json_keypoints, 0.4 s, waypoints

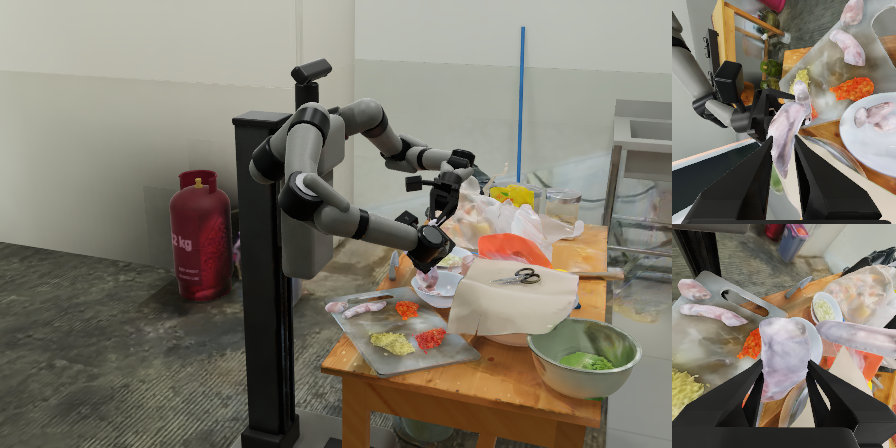R 362 -60 169, -35 66 -66, 52 72 45, 47. L 376 -10 255, -10 -77 -63, -14 64 -76, 23. Base. Camera 736 -1677 865, -33 88 -34, 94 35 0
{"right": {"points": [403.7, -139.2, 248.9, 344.9, -83.8, 154.1, 379.5, -35.5, 184.4]}, "left": {"points": [387.3, 82.3, 330.1, 372.5, 3.7, 238.1, 378.7, -24.0, 270.9]}, "base": [0.0, 0.0, 0.000]}

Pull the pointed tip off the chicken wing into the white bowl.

{"right": {"points": [404.1, -169.3, 248.5, 348.3, -125.5, 147.1, 386.9, -81.8, 162.7]}, "left": {"points": [388.9, 102.4, 315.5, 380.9, 23.4, 223.6, 395.1, 0.3, 250.0]}}
